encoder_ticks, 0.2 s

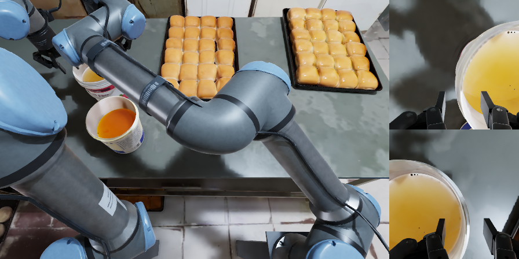R joints -38 -147 -29 -79 87 27, 684 314 198, 20 17 -97, 40 -91 -7, 47. L joints -61 -109 -86 -76 86 4, 611 472 206, 3 -6 -100, 41 -91 7, 43. Camera 63 -1 753, 47 2 -88, 1 -100 -2
1610,379,1717,1147,3039,2352,47,1359,811,1074,1187,3027,2098,43

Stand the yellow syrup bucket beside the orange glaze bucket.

1610,388,1680,1179,3037,2348,44,1360,802,1057,1211,3027,2098,44
